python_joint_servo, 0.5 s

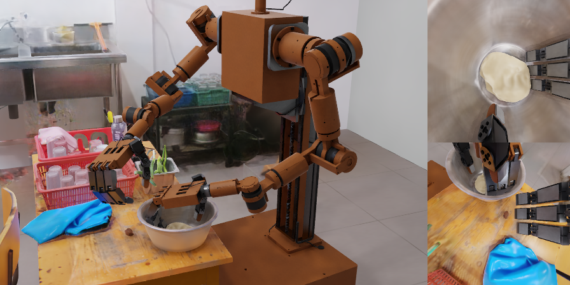R joints 142 -93 -141 -49 33 17 20, 553 65 166, -55 14 -82, -78 25 57, 55, tips -133 -48 135, -155 -112 132, -132 -140 131, -109 -167 118. L joints -72 -91 -91 87 -90 -41 -76, 406 158 47, -36 14 -92, 93 12 -34, 87, tips -133 49 137, -183 149 116, -154 176 121, -125 199 114. Torso joints 556. Base. Camera 1056 1576 913, -44 -83 -34, -88 47 0
right.servo_j([2.483, -1.626, -2.458, -0.847, 0.574, 0.305, 0.345])
right.gripper.move(0.055)
right.move_thumb(-0.133, -0.048, 0.135)
right.move_index(-0.155, -0.112, 0.132)
right.move_middle(-0.132, -0.140, 0.131)
right.move_ring(-0.109, -0.167, 0.118)
left.servo_j([-1.256, -1.585, -1.587, 1.524, -1.567, -0.709, -1.318])
left.gripper.move(0.087)
left.move_thumb(-0.133, 0.049, 0.137)
left.move_index(-0.183, 0.149, 0.116)
left.move_middle(-0.154, 0.176, 0.121)
left.move_ring(-0.125, 0.199, 0.114)
torso.move(0.556)
base.move(0.000, 0.000, 0.000)

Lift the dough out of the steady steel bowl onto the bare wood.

right.servo_j([2.483, -1.645, -2.496, -0.789, 0.610, 0.243, 0.354])
right.gripper.move(0.058)
right.move_index(-0.159, -0.115, 0.132)
right.move_middle(-0.137, -0.144, 0.131)
right.move_ring(-0.115, -0.172, 0.118)
left.servo_j([-1.230, -1.577, -1.607, 1.530, -1.633, -0.732, -1.262])
left.move_index(-0.184, 0.151, 0.118)
